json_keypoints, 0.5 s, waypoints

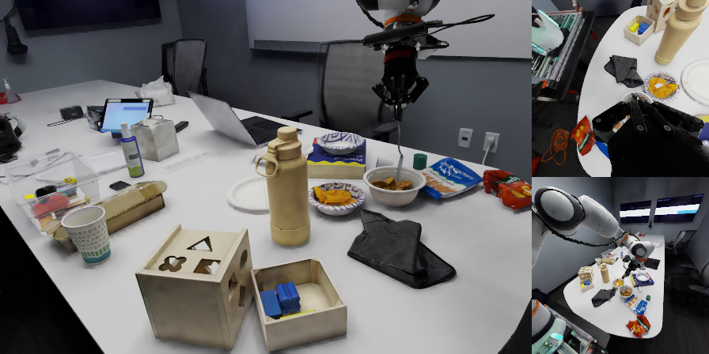R 489 -223 233, -29 52 -80, 95 22 -20, 4. Camera 99 554 491, 68 -60 -43, -69 -72 -9
{"arm": {"points": [523.6, -285.6, 329.9, 477.5, -225.8, 235.8, 500.7, -220.5, 231.0]}}

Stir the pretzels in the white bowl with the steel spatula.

{"arm": {"points": [526.8, -284.7, 331.2, 483.0, -222.1, 238.1, 502.2, -217.8, 234.1]}}
